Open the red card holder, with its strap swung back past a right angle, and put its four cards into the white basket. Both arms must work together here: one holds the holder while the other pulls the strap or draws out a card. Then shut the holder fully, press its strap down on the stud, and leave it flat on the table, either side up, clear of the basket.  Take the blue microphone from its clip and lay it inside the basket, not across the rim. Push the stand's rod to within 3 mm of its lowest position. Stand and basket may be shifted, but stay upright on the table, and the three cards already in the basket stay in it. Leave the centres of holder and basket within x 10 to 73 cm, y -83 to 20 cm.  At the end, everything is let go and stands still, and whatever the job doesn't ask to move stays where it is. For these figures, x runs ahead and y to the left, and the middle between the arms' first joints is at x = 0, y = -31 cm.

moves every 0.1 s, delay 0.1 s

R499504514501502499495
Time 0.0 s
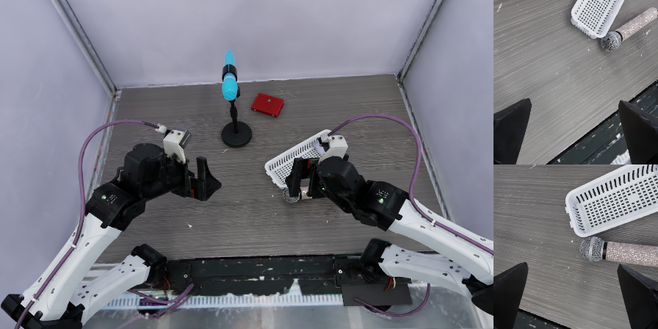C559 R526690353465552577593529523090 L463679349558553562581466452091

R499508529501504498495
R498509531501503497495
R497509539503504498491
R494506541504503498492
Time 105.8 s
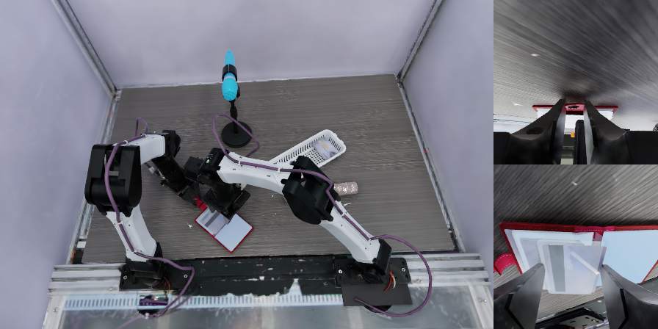C559 R467733345506600501577496437055 L446737358525594478567499575020

R499499500500500500506
hold
R497500501500500501495
R497501502
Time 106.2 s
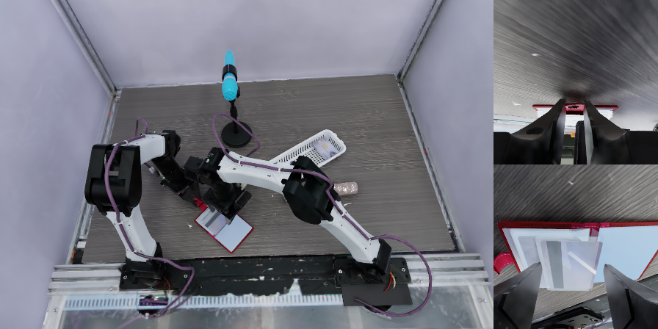C559 R468732344507600500577495437061 L446737358525594478567500575020

R497502501
R497502501
R498503500500500501513
R498503500500500500513
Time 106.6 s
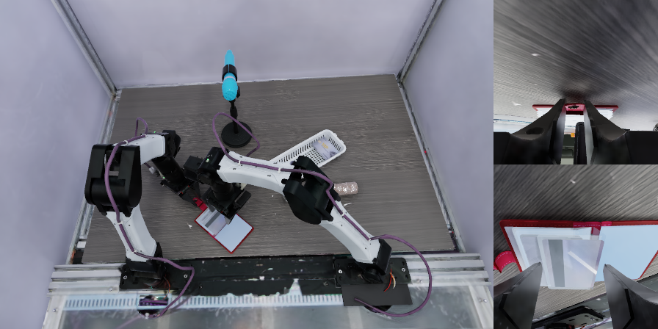C559 R467732345506600500577495437064 L446737358525594478567500575020

R499503500500500500510
R500503500
R500503500
R500503500
R500503500500500500507
R500503500500500500507
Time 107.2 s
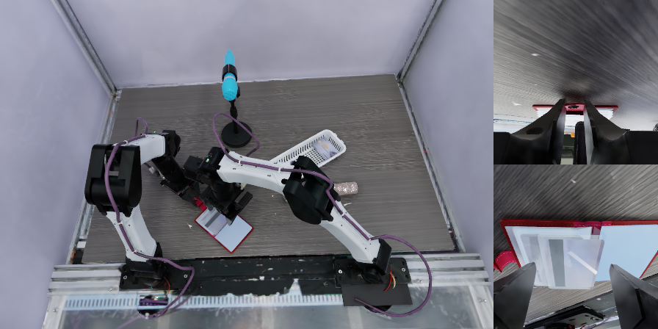C559 R467732345506600500577496437075 L446737358525594478567500575020

R500503500500500500505
R501503499
R501503499
R502502499
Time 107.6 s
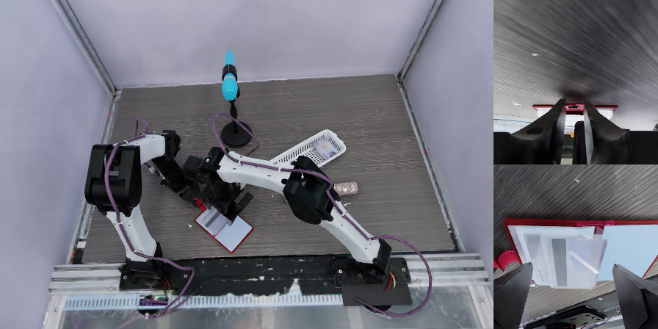C559 R467732345505600501577496437080 L446737358525594478567500575020

R502499499
R501496500
R501486500501500501500
R501477501502500502500
R502474500506500508487
R504471499509500513487
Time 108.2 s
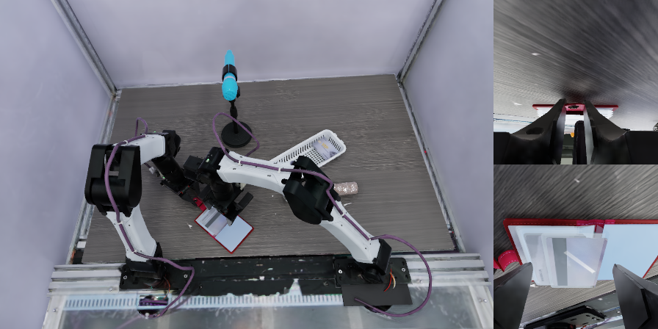C559 R467731345505600501577497437077 L446737358525594478566500575020

R507472498512500517479
R500474502515500522488
R494481504518500525481
R491487503519500526488
